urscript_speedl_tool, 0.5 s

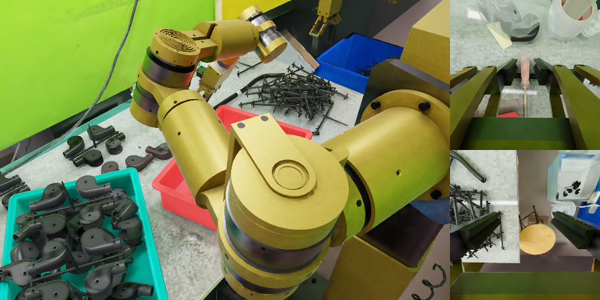R 336 588 1156, 0 100 -2, 64 1 77, 91. L -72 629 889, -33 86 39, 58 -14 80, 33. Camera 670, 0 67 74, 100 -1 0

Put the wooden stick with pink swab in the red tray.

speedl(in_tool([0.000, 0.000, 0.000, 0.00, 0.00, 0.00]), a=5) # right
rq_move(0) # right
speedl(in_tool([0.000, 0.000, 0.009, 0.00, 0.00, 0.00]), a=5) # left
rq_move(161) # left
